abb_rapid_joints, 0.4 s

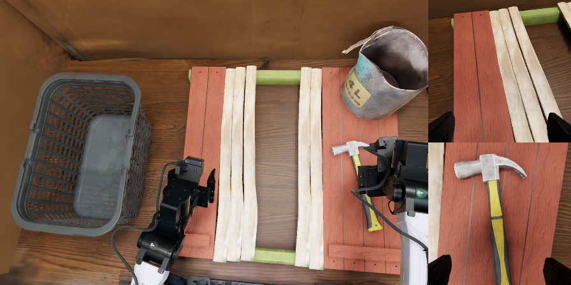R joints -7 85 82 -70 -3 -13, 320 -282 218, 32 -1 -95, 8 -100 3, 69. L joints -17 58 50 -29 -4 -3, 317 166 246, 80 -16 -59, -20 -98 -1, 70. Camera 156 7 1128, 26 13 -96, 4 -99 -13
T_ROB_R: MoveAbsJ [-7.2,84.5,81.7,-70.4,-2.6,-13.2], vmax, fine, tool0;
T_ROB_R: g_MoveTo 68.9;
T_ROB_L: MoveAbsJ [-16.6,57.8,50.3,-28.7,-4.5,-3.3], vmax, fine, tool0;
T_ROB_L: g_MoveTo 70.5;

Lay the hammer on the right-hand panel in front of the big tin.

T_ROB_R: MoveAbsJ [-7.5,77.6,79.0,-68.9,-5.2,-11.6], vmax, fine, tool0;
T_ROB_R: g_MoveTo 69.7;
